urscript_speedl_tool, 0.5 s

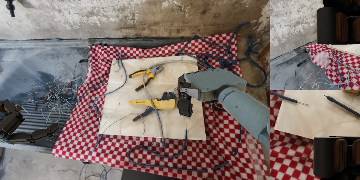R 97 448 143, -11 84 -54, -26 -55 -80, 82, tips -76 -63 116, -93 -150 119, -78 -179 112, -14 -82 61, 5 -92 53. L -421 399 138, 12 35 93, 99 2 -14, 147, tips -81 47 121, -118 210 87, -92 222 82, -12 82 61, 8 92 52. Camera 604, -14 90 42, 99 16 0

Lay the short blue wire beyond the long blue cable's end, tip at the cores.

speedl(in_tool([0.007, 0.005, 0.003, 0.00, 0.04, -0.04]), a=5) # right
rq_move(114) # right
set_thumb([0.000, 0.000, 0.000]) # right
set_index([0.000, 0.000, 0.000]) # right
set_middle([-0.003, -0.005, -0.002]) # right
set_ring([0.000, 0.000, 0.000]) # right
set_little([0.000, 0.000, 0.000]) # right
speedl(in_tool([0.000, 0.000, 0.000, 0.00, 0.00, 0.00]), a=5) # left
rq_move(1) # left
set_thumb([0.000, 0.000, 0.000]) # left
set_index([0.000, 0.000, 0.000]) # left
set_middle([0.000, 0.000, 0.000]) # left
set_ring([0.000, 0.000, 0.000]) # left
set_little([0.000, 0.000, 0.000]) # left
